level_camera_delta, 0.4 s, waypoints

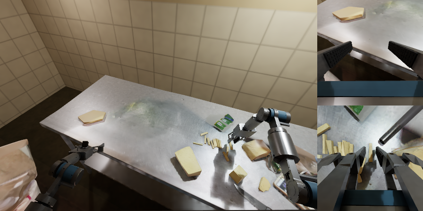R 461 824 551, 2 97 26, 100 0 -10, 29. L -392 802 517, 0 68 73, 100 2 -1, 93. Base. Camera 863, -1 68 73, 100 1 0

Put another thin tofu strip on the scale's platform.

R500520500500500500492 L500500500500500500500 B500500500
